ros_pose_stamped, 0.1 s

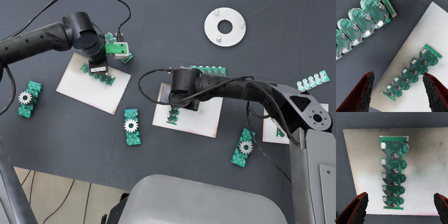R 374 47 55, 1 3 -100, -6 -100 -3, 64. L 461 300 56, 1 0 -100, -95 -31 -1, 51. Camera 213 51 919, 15 3 -99, 17 -98 0
right_pose: {position: {x: 0.3738, y: 0.0465, z: 0.0546}, orientation: {x: -1.000, y: 0.028, z: -0.002, w: 0.013}}
right_gripper: {position: 0.0636}
left_pose: {position: {x: 0.4612, y: 0.3001, z: 0.0563}, orientation: {x: -0.809, y: 0.588, z: -0.005, w: 0.002}}
left_gripper: {position: 0.0513}

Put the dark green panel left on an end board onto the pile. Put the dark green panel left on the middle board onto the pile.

right_pose: {position: {x: 0.3720, y: 0.0465, z: 0.0515}, orientation: {x: -0.999, y: 0.032, z: 0.000, w: 0.012}}
left_pose: {position: {x: 0.4449, y: 0.3104, z: 0.0582}, orientation: {x: -0.695, y: 0.719, z: -0.002, w: -0.001}}
left_gripper: {position: 0.0524}
